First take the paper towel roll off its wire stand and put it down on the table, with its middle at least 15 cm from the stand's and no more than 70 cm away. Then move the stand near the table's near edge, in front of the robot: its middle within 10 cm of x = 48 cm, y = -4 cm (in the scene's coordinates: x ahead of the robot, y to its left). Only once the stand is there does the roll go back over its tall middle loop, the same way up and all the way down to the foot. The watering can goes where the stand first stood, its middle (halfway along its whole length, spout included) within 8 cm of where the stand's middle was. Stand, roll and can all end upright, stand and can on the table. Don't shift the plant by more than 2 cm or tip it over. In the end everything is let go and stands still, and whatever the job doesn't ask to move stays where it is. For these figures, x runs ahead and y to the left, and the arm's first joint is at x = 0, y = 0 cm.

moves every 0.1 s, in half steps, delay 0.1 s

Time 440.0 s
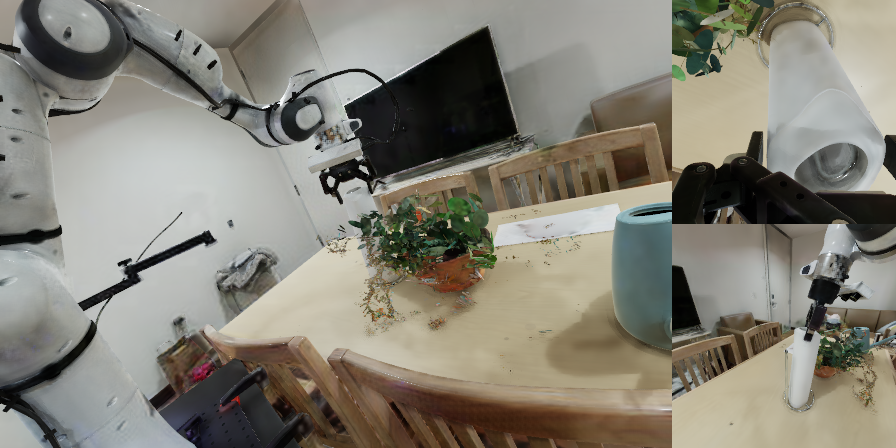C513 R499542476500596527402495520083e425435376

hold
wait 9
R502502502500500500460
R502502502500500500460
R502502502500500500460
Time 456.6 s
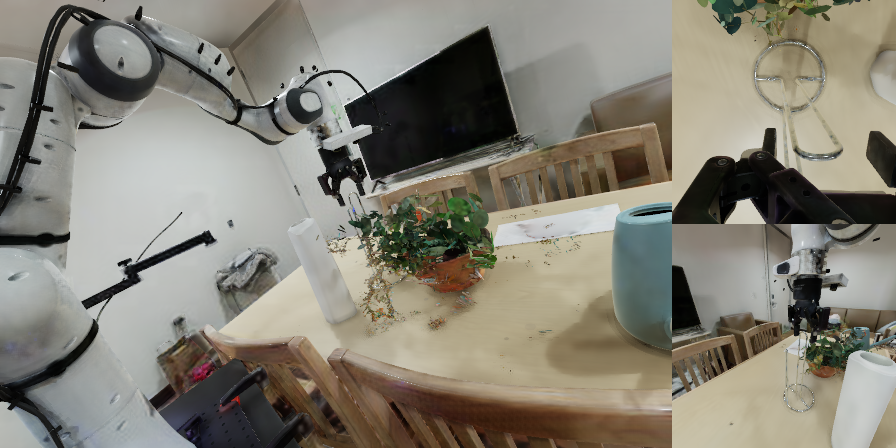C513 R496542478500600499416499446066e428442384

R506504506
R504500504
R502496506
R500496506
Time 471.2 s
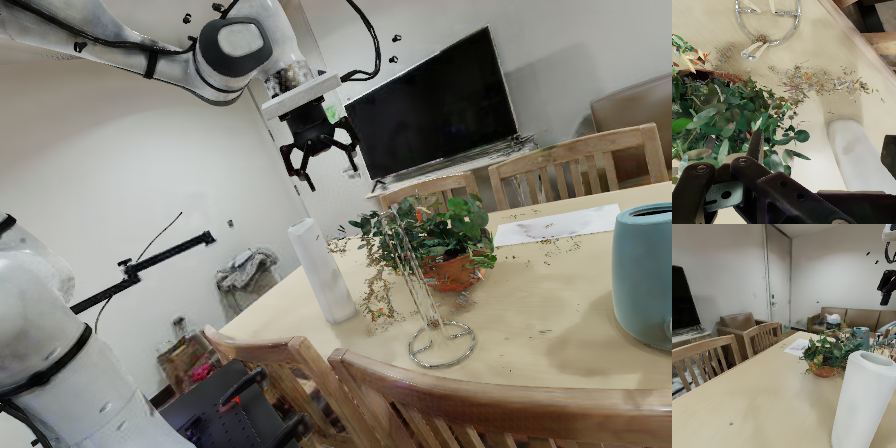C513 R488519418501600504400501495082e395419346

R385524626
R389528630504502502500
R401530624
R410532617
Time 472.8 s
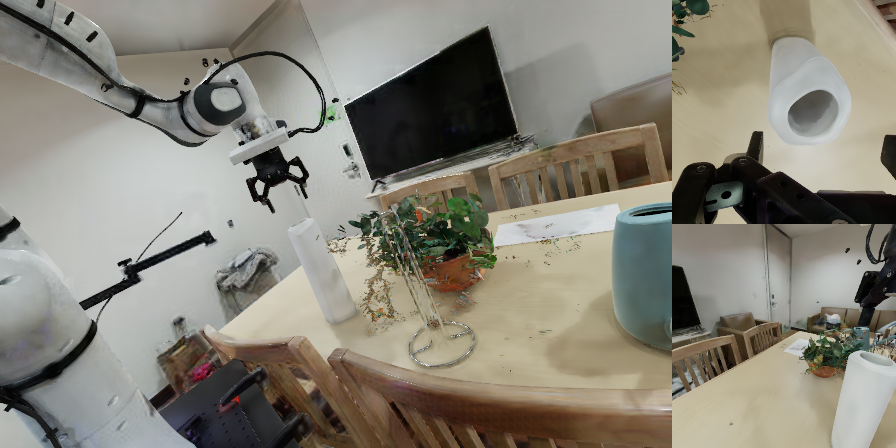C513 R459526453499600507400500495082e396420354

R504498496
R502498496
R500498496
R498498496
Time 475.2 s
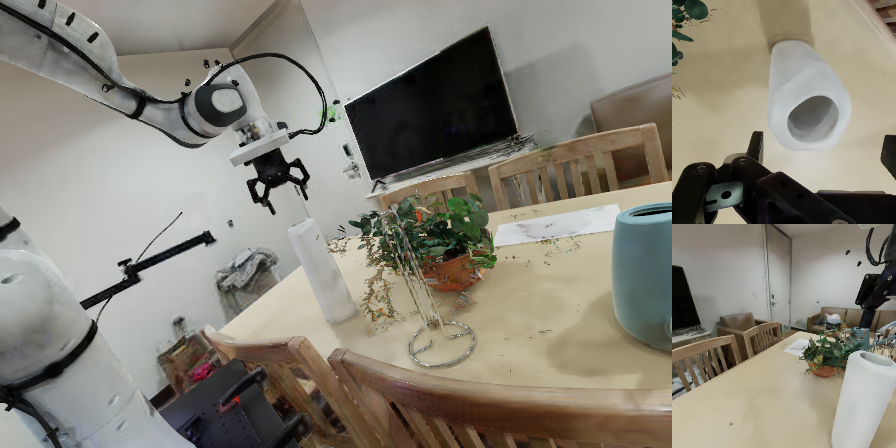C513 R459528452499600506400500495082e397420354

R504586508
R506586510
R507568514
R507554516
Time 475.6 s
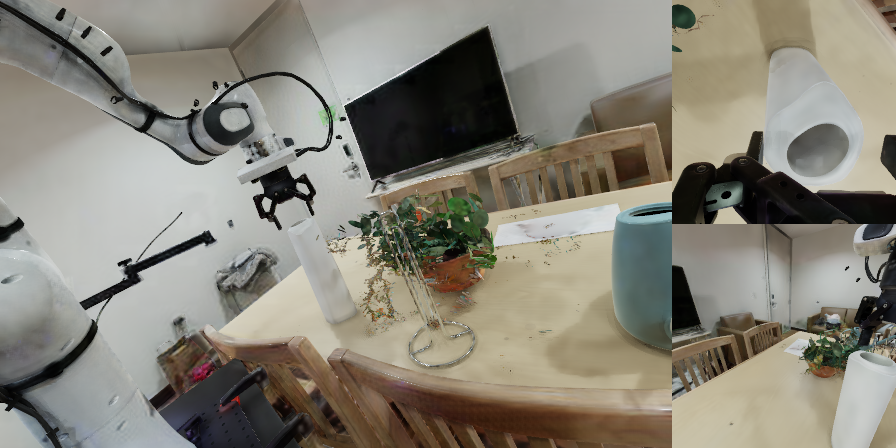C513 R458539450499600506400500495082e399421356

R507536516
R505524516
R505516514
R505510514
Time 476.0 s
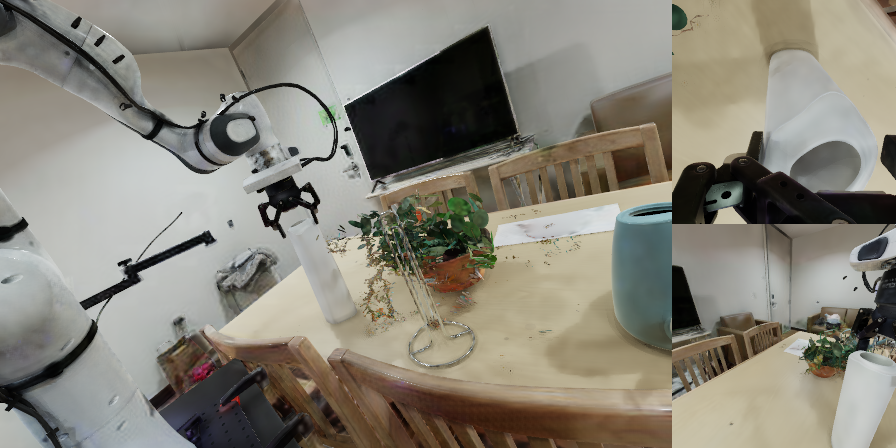C513 R459543450499600506400499495082e401421358

R505508514
R505508514
R505508514
R504508512
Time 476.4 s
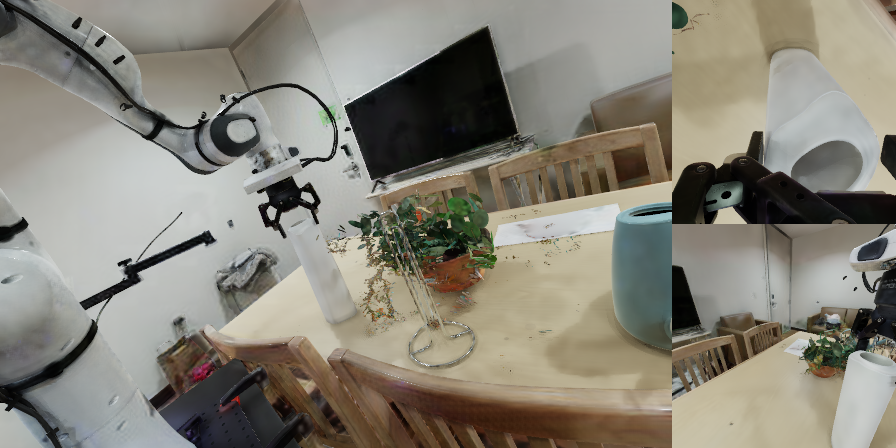C513 R459543451499600506400500495082e402421358

R502508510
R500506508
R500502506
R498498504
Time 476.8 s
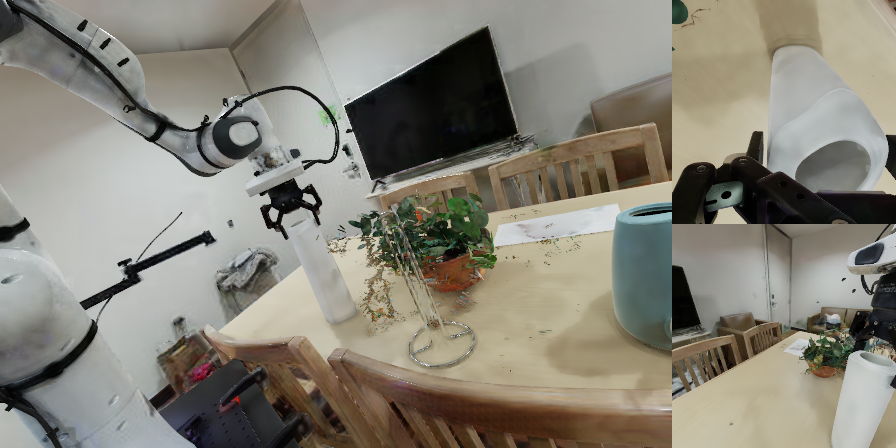C513 R459544452500600507400500495082e402422359

R500496504
R500496504
R502496502
hold
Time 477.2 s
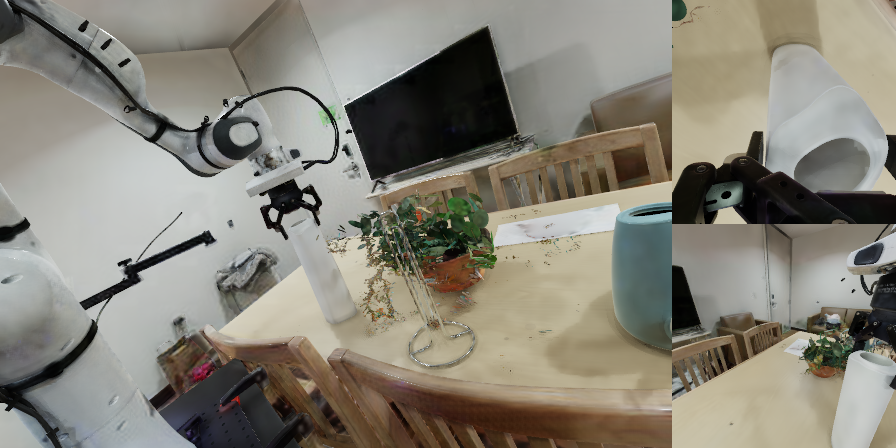C513 R459544452500600507400500495082e402422359

hold
hold
hold
R500500498498500502460
R500500498498500502460
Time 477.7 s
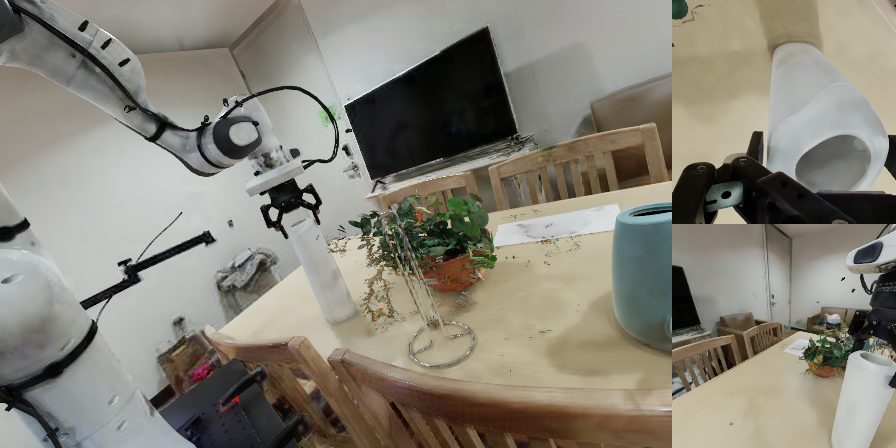C513 R459544453500600507400500495080e402422359

R500500498498500502460
R498502496498500502460
R498506494498500502460
R498504494498500502460
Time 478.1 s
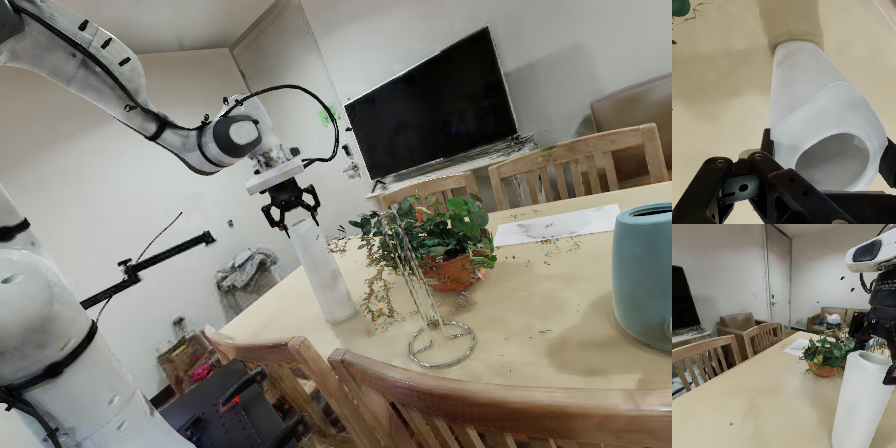C513 R460543453500600508400500495068e403422359

R498504494498500502460
R498504494
R498504494
R498504496
R498504496
R498490496
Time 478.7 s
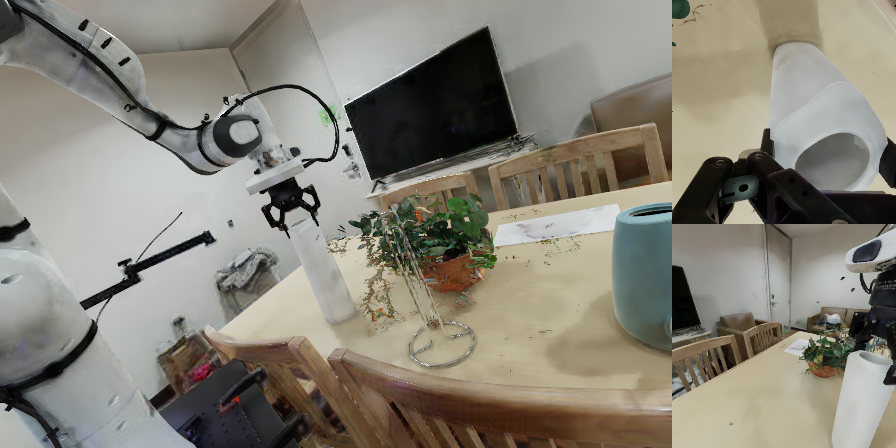C513 R460543453500600507400500495068e403422359

R498476498
R504446492
R512416488
R525374477
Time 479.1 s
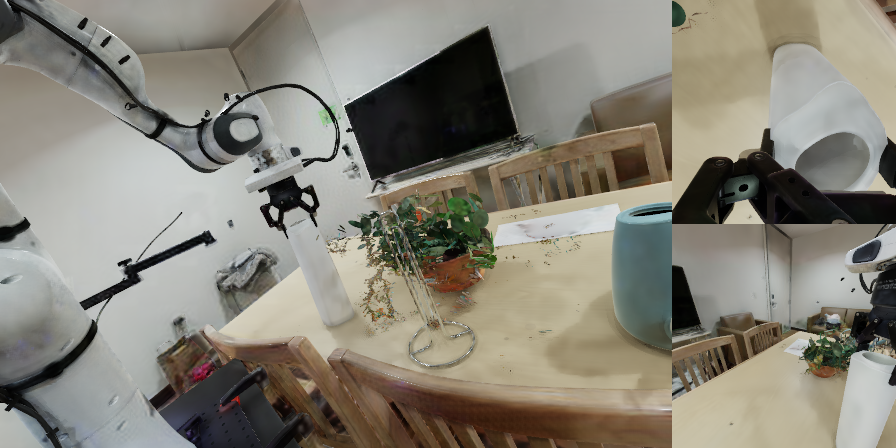C513 R459541451497600504400497495068e401421358

R533342469508500496490
R537324461508498496490
R534320459510498496490
R534324459510496496490
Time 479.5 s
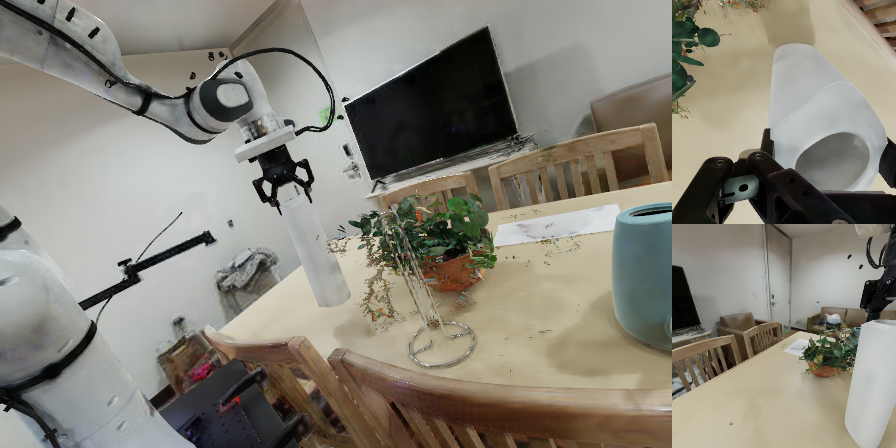C513 R464521445498600503400498498068e396420352

R534330459510496498490
R538336459510496498490
R542338456510496498490
R550344452510494498490
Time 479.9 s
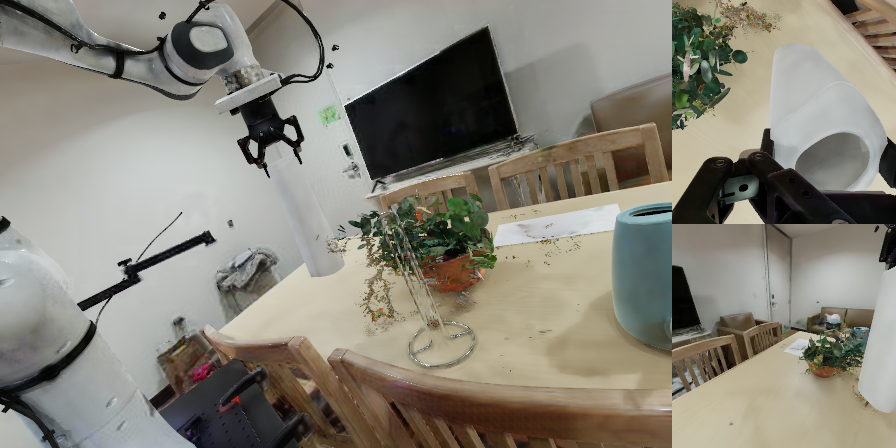C513 R469501438499600503400499499068e391419346

R556348450510494498490
R566362437510494498490
R575374429508494498490
R585396415508494496490
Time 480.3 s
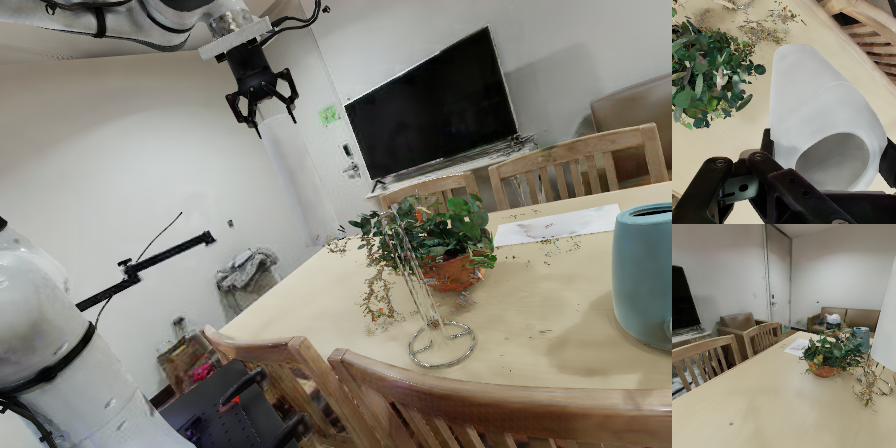C513 R478479426498600504400498499068e390419343

R592414404508494496490
R598436396506492496490
R602450392504492496490
R598464400504492494490
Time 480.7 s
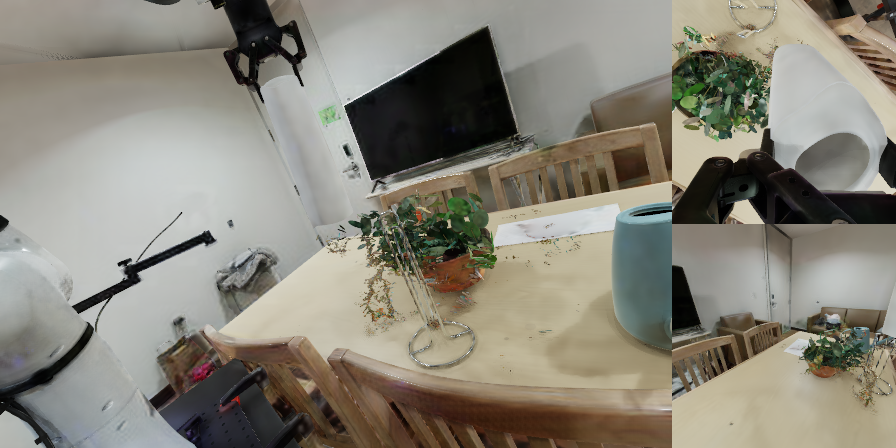C513 R491470409498600506400498500068e392419342

R595474406504492494490
R581480421504492494490
R571484431504492494490
R558484448504492494490
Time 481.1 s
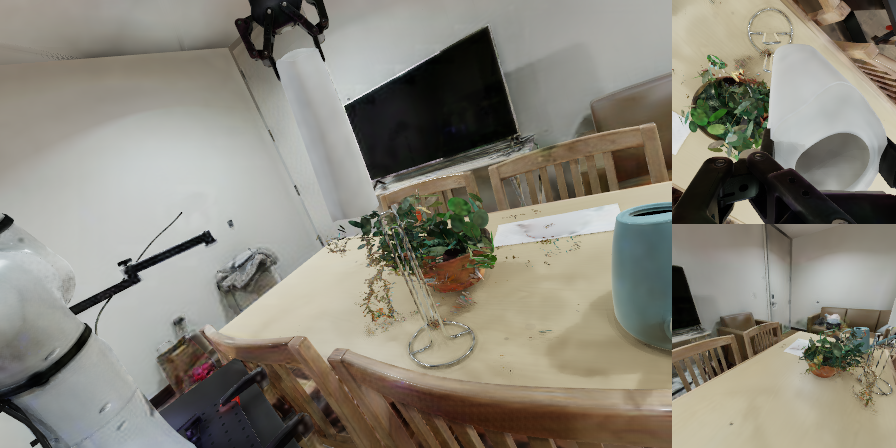C513 R502470394497600506400497500068e396419342

R549484460504492494490
R537482475502492494490
R529480485502492494490
R524480495502492492490
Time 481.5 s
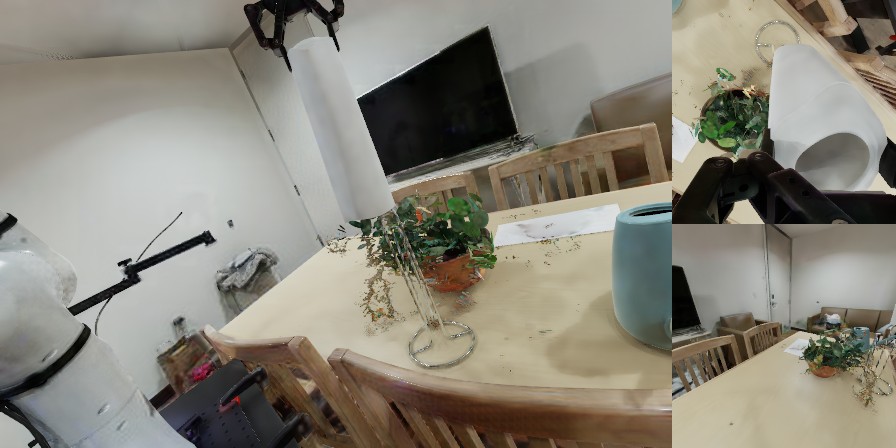C513 R506470388497600506400497500068e398419342

R520480499504492492490
R516480501504494492490
R516480501504494492490
R516480501504494492490
R516480501504494492490
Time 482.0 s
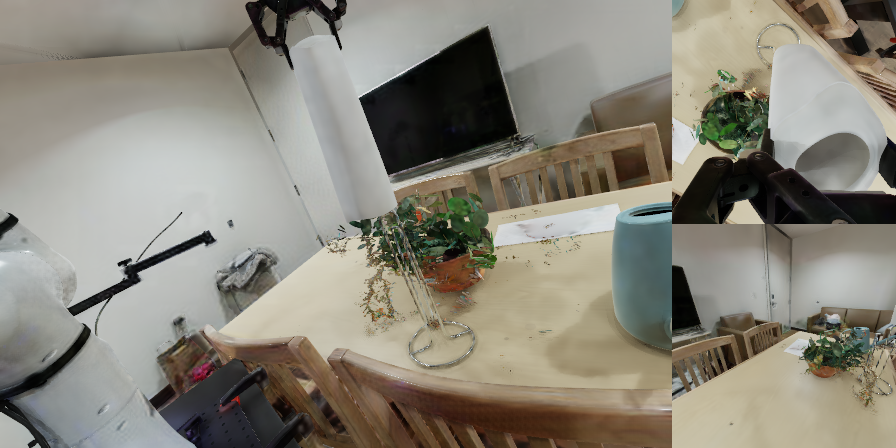C513 R507470388497600506400497499068e399419342

R514482501504494494490
R512488502504496494490
R508494504
R506500504
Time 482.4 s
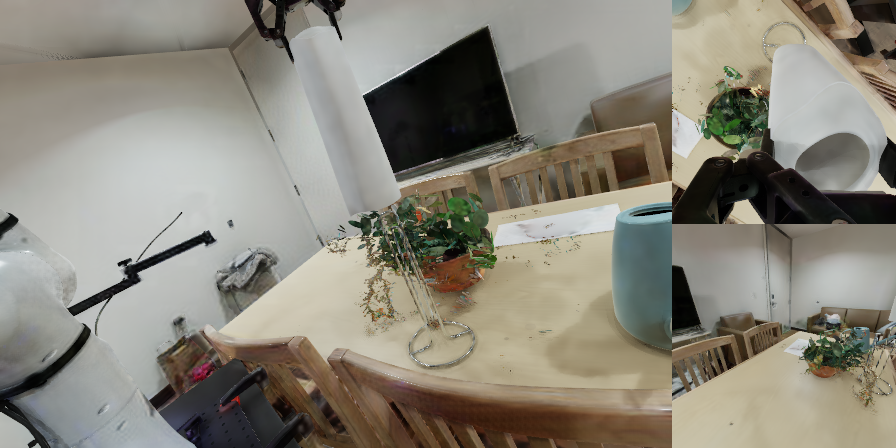C513 R508468388499600507400499497068e399419342

R502502504
R500502504
R498504504
R498504502
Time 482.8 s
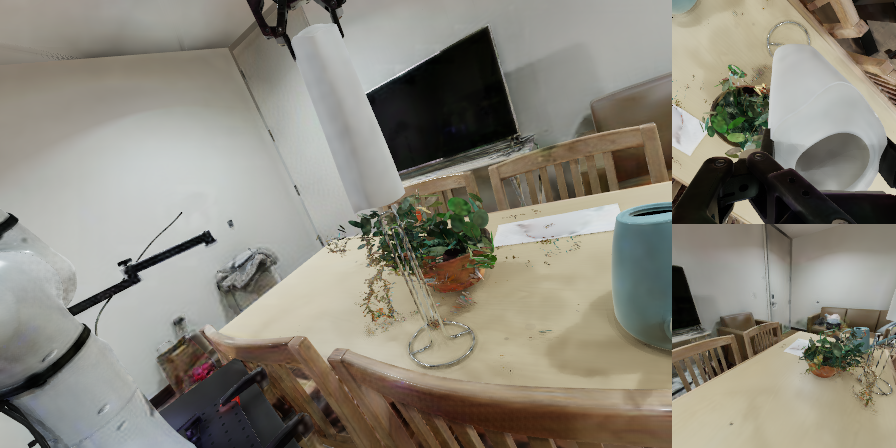C513 R509467388500600507400501496068e399419342

R496504502
R496504502
R496504502
R496502502
R496500502
R496500502
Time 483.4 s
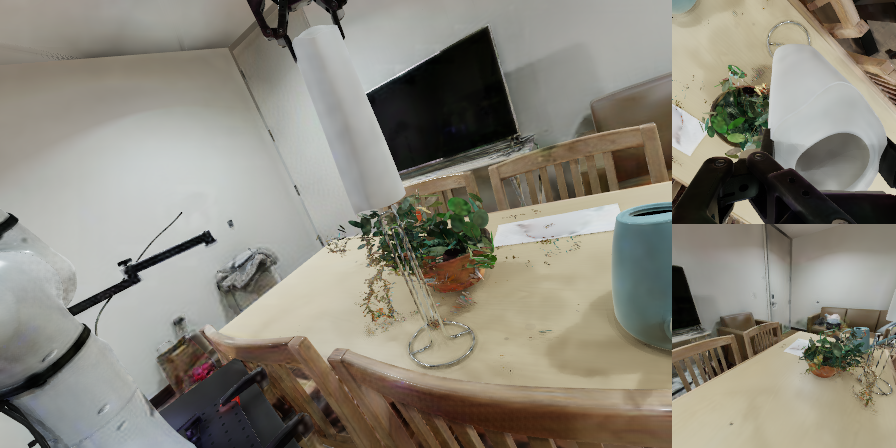C513 R509468388500600507400500496068e399419342

R496498502
hold
hold
hold
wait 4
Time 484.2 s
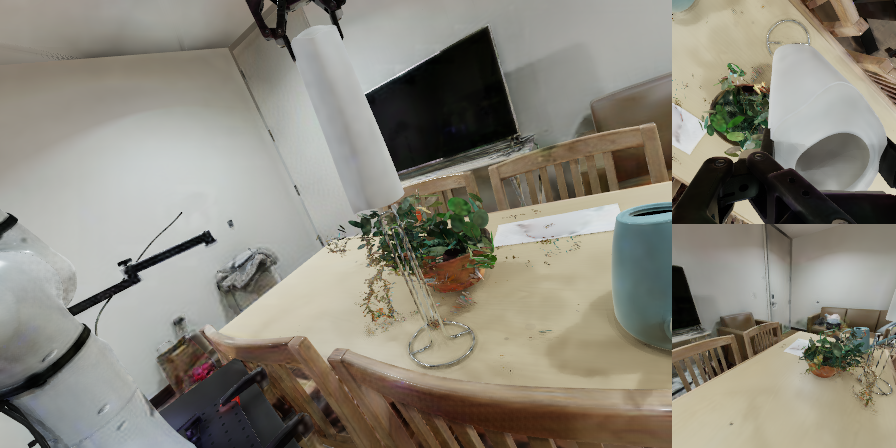C513 R509468388500600508400500496068e398419342

hold
R502506498
R502512496
R502514496
R502516494
R500516494
R500514494
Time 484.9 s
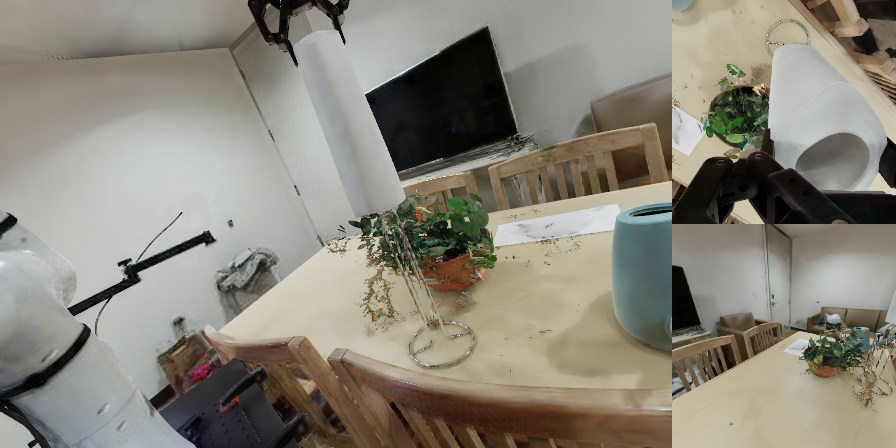C513 R509470388500600508400500497068e398419342

R500516494
R500516496
R500516496
R500516496
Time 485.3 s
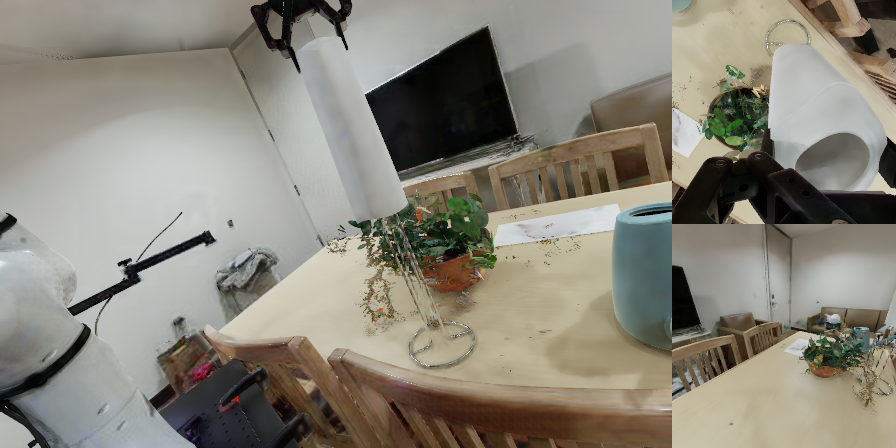C513 R509473388500600508400500497068e398419341

R500516496
R500514496
R500516496
R502516496
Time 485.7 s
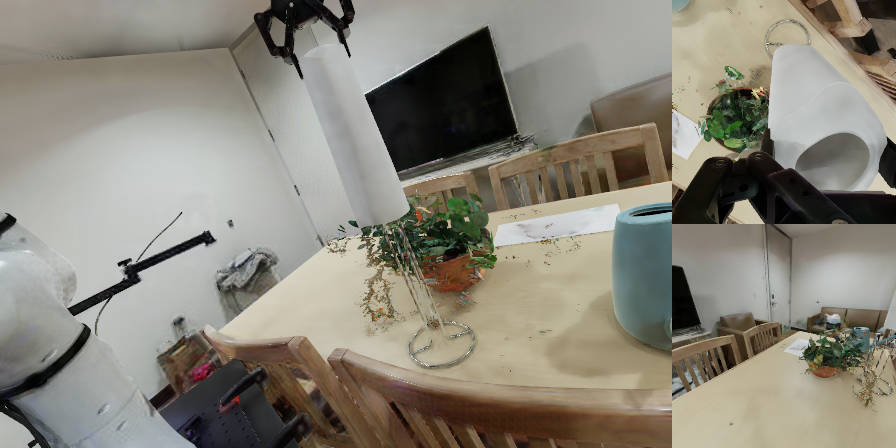C513 R509475388500600508400500497068e397419341

R502514496
R502516496
R500516496
R500514496
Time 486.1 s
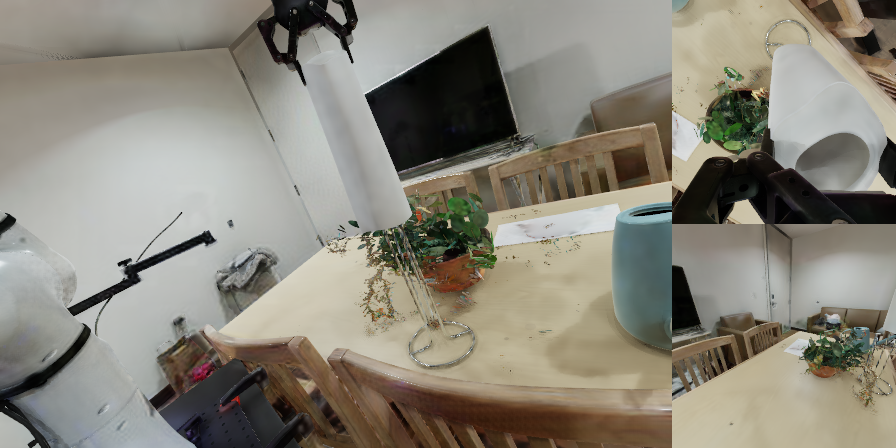C513 R509478388500600508400500497068e397419341

R500510494
R500504494
R500500496
R502498496
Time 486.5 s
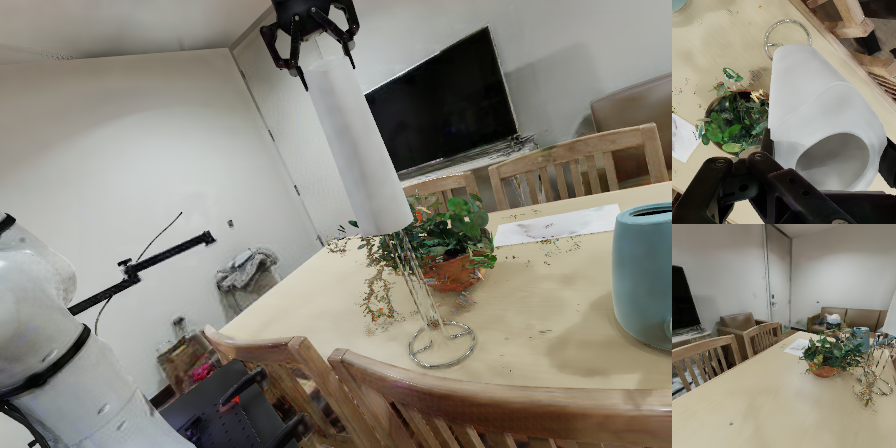C513 R509479388500600508400500497068e397419341

R502498496
R502498496
R502500496
R502500496
hold
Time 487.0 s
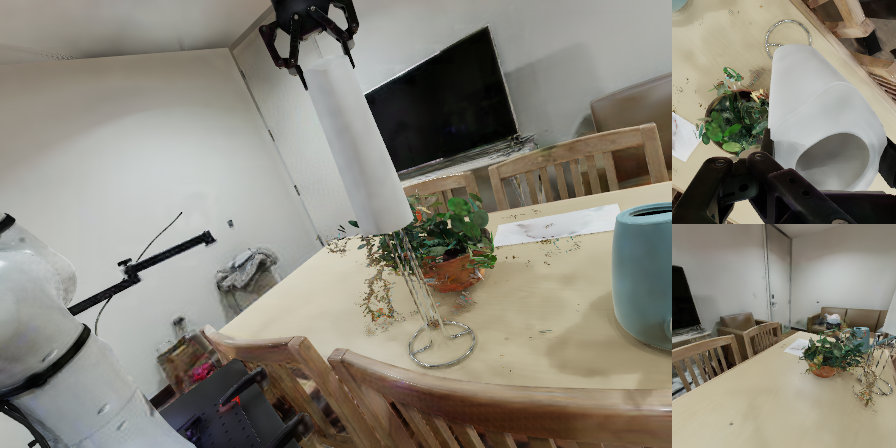C513 R509479388500600508400500497068e396419341

hold
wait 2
R502518498
R502536498
R500570500
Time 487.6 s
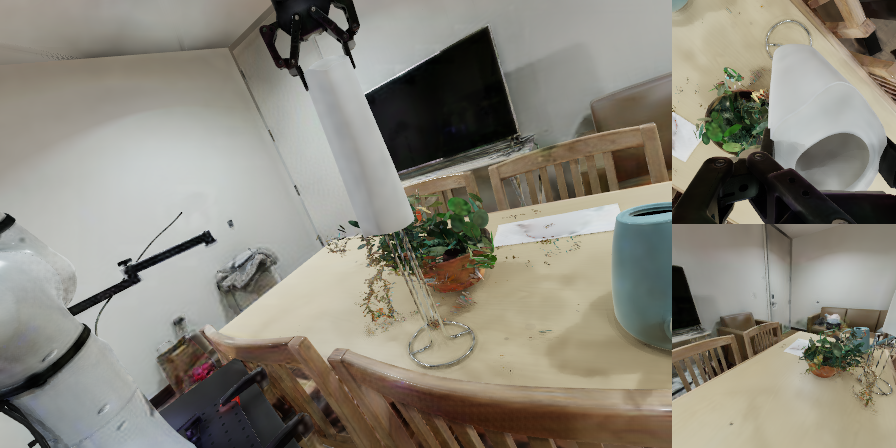C513 R509480387500600508400500496068e396419341

R500596498
R498614498496500500490
R496622498
R498622498
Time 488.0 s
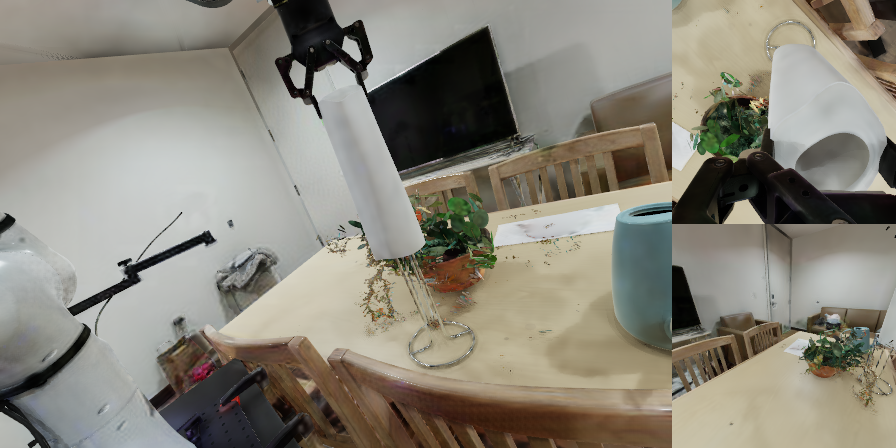C513 R509495388500600508400501497068e397419341

R498620500
R500620502
R500620502
R502620504
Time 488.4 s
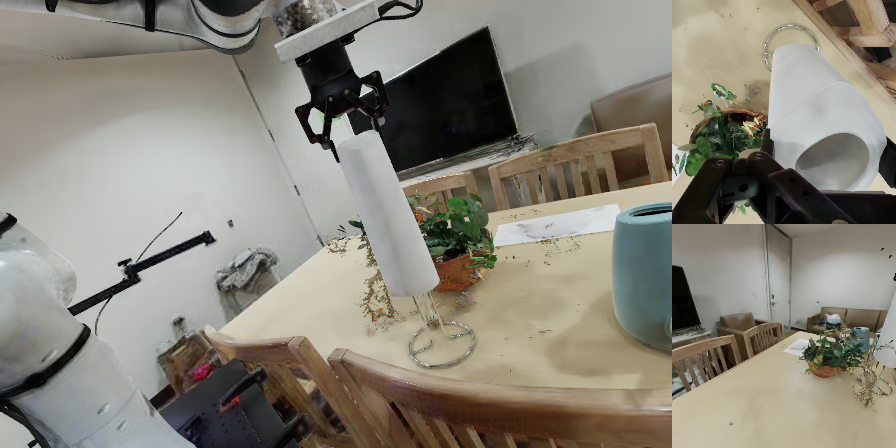C513 R509514387501600507400501496068e399419342

R502620504
R502608506
R502598506
R502578508
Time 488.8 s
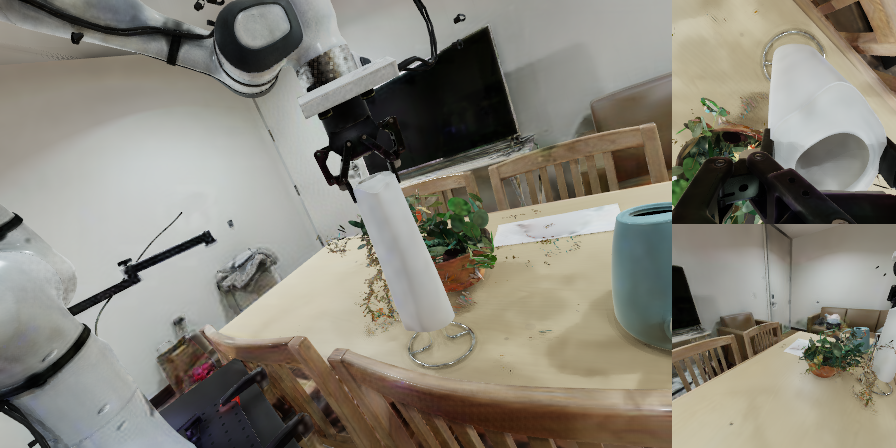C513 R509531387501600505400501496068e403420344

R502564510
R502548510
R502536510
R504526510
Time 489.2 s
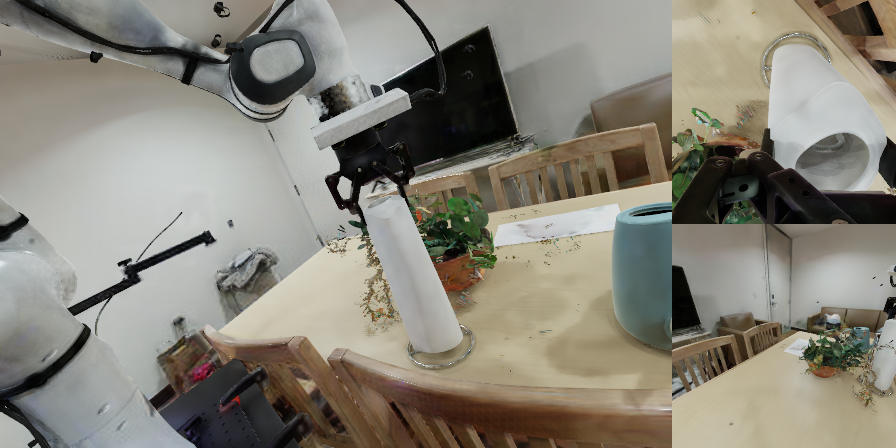C513 R509539387501600505400501496068e407421346

R502520510
R502514510
R502510510
R502508510
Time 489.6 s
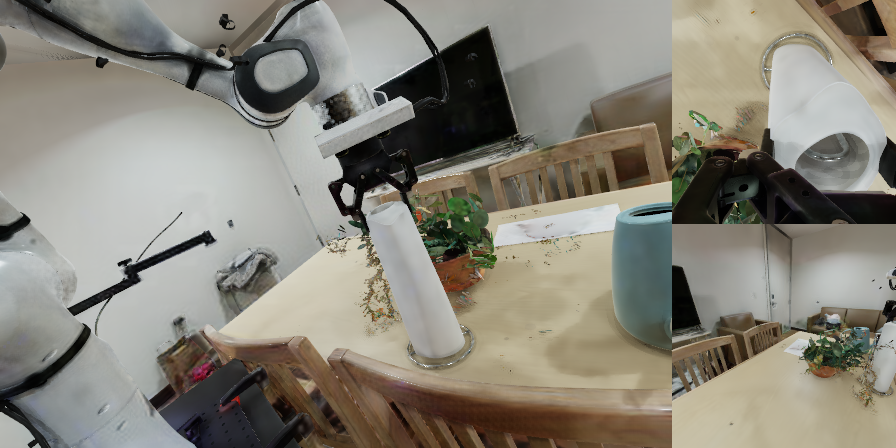C513 R509541387501600505400501496068e408421347

R502506510
R504504508
R504502504
R504502504
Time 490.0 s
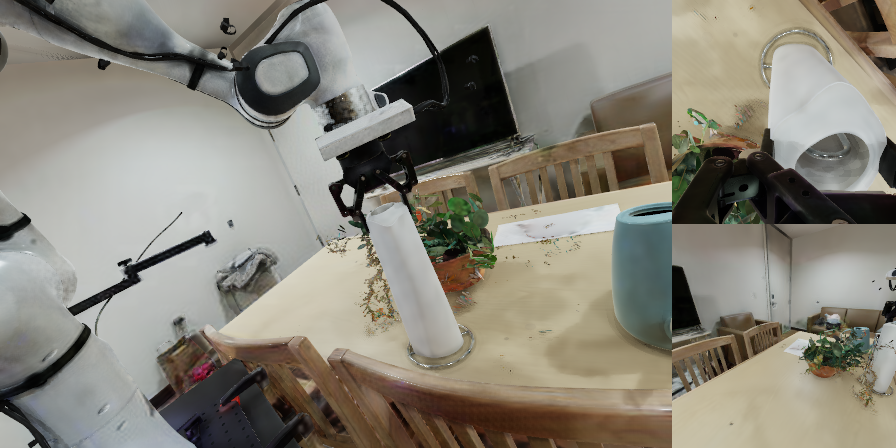C513 R508542388501600507400501496068e408421347

R504502502
R504502502
R504502502
hold
